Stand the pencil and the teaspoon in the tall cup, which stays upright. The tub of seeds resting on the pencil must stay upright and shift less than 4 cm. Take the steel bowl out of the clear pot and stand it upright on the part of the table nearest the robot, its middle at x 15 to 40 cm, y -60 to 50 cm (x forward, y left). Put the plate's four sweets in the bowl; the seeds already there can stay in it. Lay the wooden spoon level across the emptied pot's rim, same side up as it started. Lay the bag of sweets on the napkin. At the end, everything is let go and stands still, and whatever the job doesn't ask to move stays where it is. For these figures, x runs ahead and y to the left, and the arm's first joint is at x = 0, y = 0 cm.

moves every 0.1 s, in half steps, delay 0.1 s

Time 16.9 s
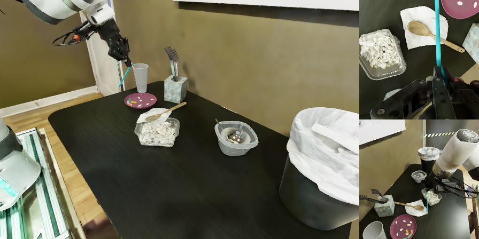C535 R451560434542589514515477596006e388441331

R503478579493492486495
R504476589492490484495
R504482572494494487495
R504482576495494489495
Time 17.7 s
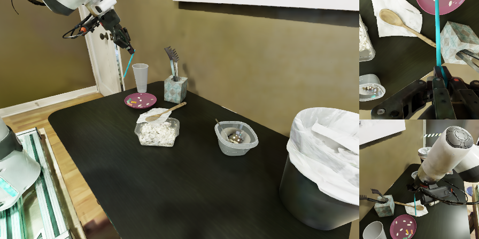C535 R450553456552584517499481598006e400443341

R499480583495492485495
R500476594496490482495
R499482579496494487495
R500484580496494487495
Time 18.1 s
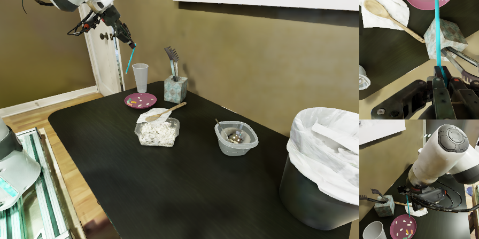C535 R449549467556581519491484598006e406446347

R501482584495492485495
R501478596495488480495
R502484577495492485495
R504484581494490483495
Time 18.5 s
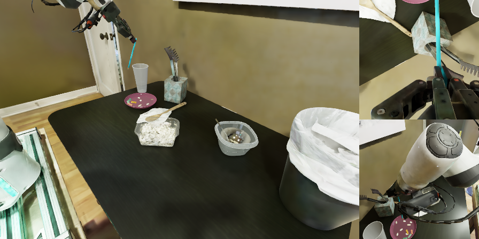C535 R448545478559578521484485598006e411449353

R507482586493488481495
R508478597492486479495
R507486577492490484495
R507486581491490482495
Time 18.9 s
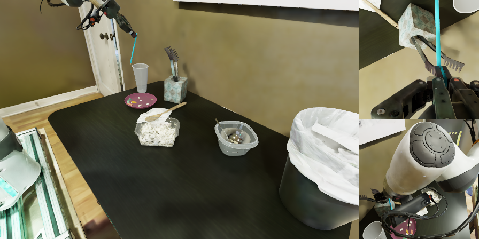C535 R447541489563574524477488597006e415453360

R507484586492488479495
R506478598491486478495
R505486578493488481495
R505488582492488479495
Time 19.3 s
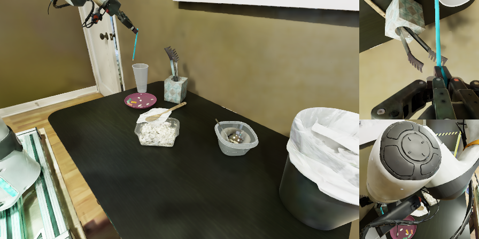C535 R446538500565570528469491595006e416459367

R505488587491488478495
R505486596490486476495
R504492581492490479495
R503512570495490480495
